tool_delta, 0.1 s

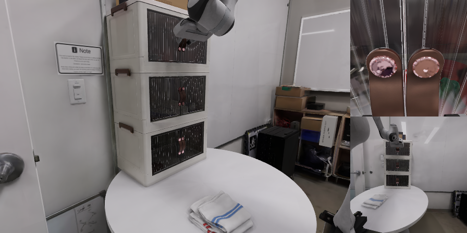R 45 -142 947, -58 53 62, 73 0 68, 50. Camera 532, 0 23 97, 100 1 0

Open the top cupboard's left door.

R500500500500500499494
